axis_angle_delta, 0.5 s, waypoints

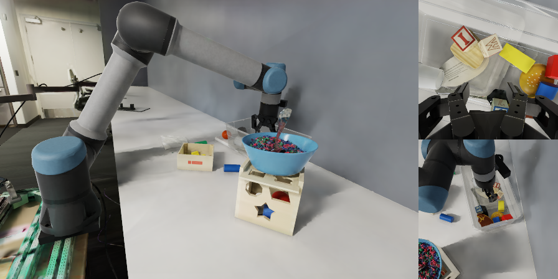R 719 24 96, 6 9 -99, 45 -89 -5, 54. Camera 124 -618 355, 43 85 -32, 90 -44 5

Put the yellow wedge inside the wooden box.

position: 2.0 -2.7 0.5; rotation: 0.07 0.08 -0.99 57.4; gripper: 3.8
